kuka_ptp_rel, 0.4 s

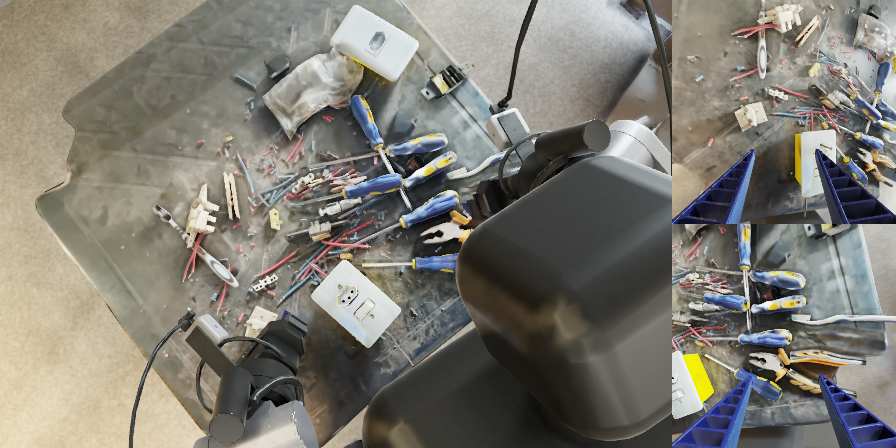R joints 17 -14 11 -141 -17 92 -64, 219 -173 118, 34 18 -92, -15 -96 -25, 68. L joints 29 16 -4 -144 26 77 62, 224 182 138, 46 -26 -85, 24 -88 40, 61. Camera 119 148 1276, 16 -10 -98, -55 -84 0

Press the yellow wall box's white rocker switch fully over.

R: PTP_REL {A1 -22.07, A2 -3.97, A3 4.62, A4 17.06, A5 -15.71, A6 14.72, A7 35.63}
R: GRIP(25.9)
L: PTP_REL {A1 -15.62, A2 -0.83, A3 4.64, A4 9.94, A5 11.59, A6 20.25, A7 -27.55}
L: GRIP(22.3)
